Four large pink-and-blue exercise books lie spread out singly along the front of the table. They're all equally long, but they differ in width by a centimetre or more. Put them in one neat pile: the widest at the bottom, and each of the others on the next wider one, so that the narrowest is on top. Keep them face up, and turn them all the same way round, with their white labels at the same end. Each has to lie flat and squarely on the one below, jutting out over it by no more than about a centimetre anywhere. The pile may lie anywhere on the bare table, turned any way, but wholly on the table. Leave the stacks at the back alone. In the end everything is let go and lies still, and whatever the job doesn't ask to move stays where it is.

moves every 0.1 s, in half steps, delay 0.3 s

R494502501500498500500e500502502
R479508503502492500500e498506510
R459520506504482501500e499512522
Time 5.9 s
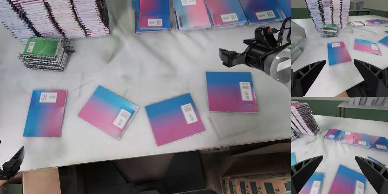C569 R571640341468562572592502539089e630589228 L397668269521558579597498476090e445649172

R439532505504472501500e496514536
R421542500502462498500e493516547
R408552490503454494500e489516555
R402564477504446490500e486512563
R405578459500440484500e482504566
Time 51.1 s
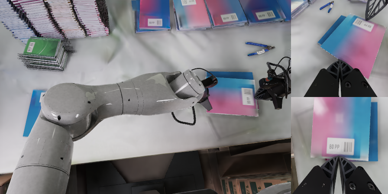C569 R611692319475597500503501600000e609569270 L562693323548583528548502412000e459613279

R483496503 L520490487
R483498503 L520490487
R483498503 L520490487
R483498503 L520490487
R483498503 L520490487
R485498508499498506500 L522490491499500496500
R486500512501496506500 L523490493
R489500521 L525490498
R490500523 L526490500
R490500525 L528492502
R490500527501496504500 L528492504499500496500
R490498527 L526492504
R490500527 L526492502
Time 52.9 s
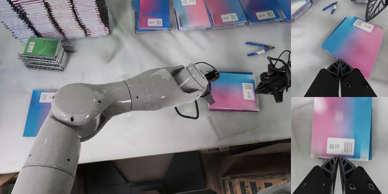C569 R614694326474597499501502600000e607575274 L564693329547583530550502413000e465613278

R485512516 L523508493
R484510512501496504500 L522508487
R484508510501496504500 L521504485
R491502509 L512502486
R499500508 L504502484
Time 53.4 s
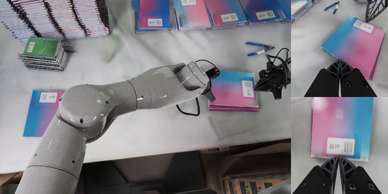C569 R615696329475597498500502600000e605580277 L565695332547583530551502414000e468613278

R507498507 L496500485
R514498504 L487500490
R520498503 L483500495
R522498499 L478498501
R514498500 L488498500
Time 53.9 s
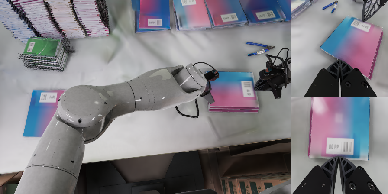C569 R616697330473596498498501600000e605582277 L565696330549582529550501413000e467614278

R510496500 L490496500
R510496500 L492494499
R510492502 L492490501
R508490501 L494488501
R506484501 L496482501
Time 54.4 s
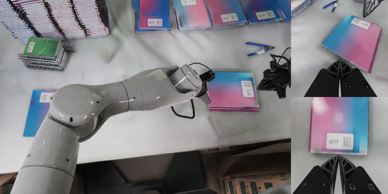C569 R619697330473596499498501600000e605583277 L562696329549582529549501413000e463614278

R504480501 L498480502
R502480498 L500476502
R501480496 L500476500
R503480496 L500476500
R503480496 L500478500
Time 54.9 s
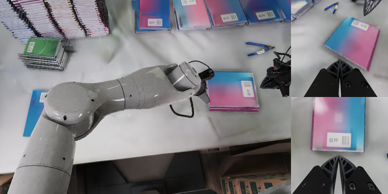C569 R620693331473596499498500600000e606582276 L561693330549582529549501413000e461612279

R503490496 L500486502
L500494502
R501502496
hold
hold
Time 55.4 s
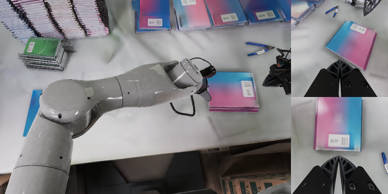C569 R620689331473596499498500600000e607578275 L561689330549582529549501413000e459610279

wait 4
L487500504502500500500e490496502
L448502520507504505500e467478507
L391504540512512512500e434454510
L332504551515516519500e404428507
L286500546512518524500e383408496
L256494523506518525500e372398478
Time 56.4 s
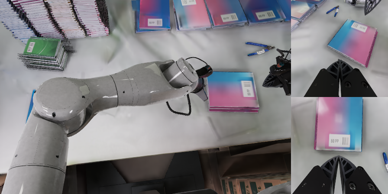C569 R620689330473596499498501600000e607578275 L555689331549582529547503412000e454607280

L246484495499516522500e369394457
L255480464491512517500e376400440
L287476439486508510500e390414428
L330476425483504505500e408434425
L381478429486502502500e433454437
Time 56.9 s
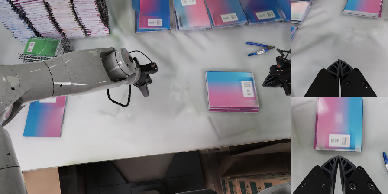C569 R620689330473596499498501600000e607578275 L502688333540589524529513405000e426586275

L434484453492502499500e460474457
L473492482e483488481
L492498497
hold
hold
